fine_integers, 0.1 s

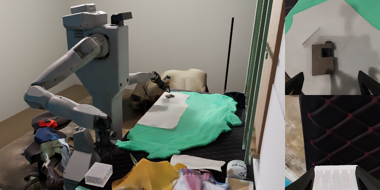R 271 -552 74, -3 8 -100, 100 1 -3, 58. L 293 591 81, 49 46 -74, 69 -72 0, 79. Camera 885 -1651 879, -33 88 -34, 94 35 0
27085,-55195,7444,-21548,-21727,-600,5812,29348,59102,8141,-25103,-10036,-9762,7914

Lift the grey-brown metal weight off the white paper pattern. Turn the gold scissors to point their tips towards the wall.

31163,-54315,9035,-20766,-21669,-1734,5936,29161,59519,8356,-24878,-10073,-9680,8010
